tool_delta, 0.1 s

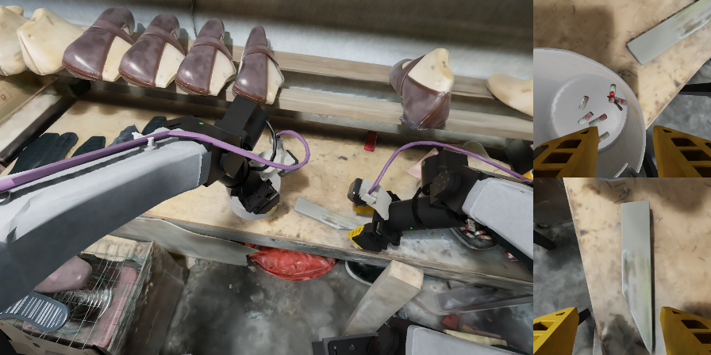R 219 471 214, -53 81 24, 42 1 91, 61. L 14 437 260, 41 89 21, 54 -4 -84, 38. Camera 543, 4 82 57, 100 -4 0

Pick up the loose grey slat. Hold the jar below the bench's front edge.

R500500500500500500501 L498505457501501501501
